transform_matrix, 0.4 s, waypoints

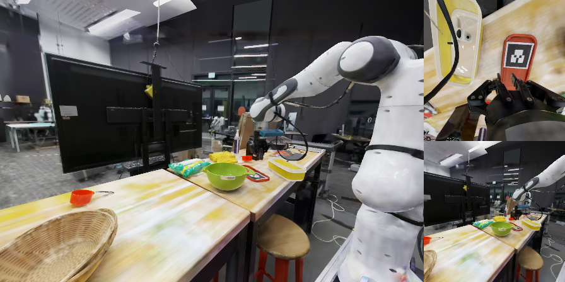R 522 -147 89, -1 -2 -100, 25 97 -2, 35. Camera -15 610 341, 79 -59 -17, -60 -80 3
matrix: -0.968 0.249 -0.011 0.522 0.249 0.968 -0.016 -0.147 0.007 -0.018 -1.000 0.089; gripper: 0.035

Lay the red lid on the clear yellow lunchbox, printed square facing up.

matrix: -0.955 0.296 -0.005 0.519 0.296 0.955 0.001 -0.148 0.005 0.000 -1.000 0.014
